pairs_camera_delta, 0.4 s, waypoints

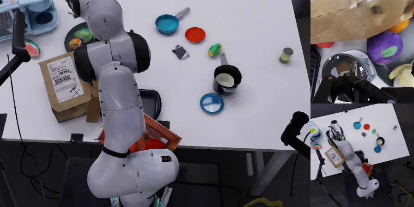R -248 -270 1534, -12 72 68, -19 -69 69, 88. Camera 1293, 0 -52 -86

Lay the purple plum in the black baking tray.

position x=-13 y=-14 z=+11 rotation rx=-3.0 ry=+3.0 rz=+5.5 grip=-1
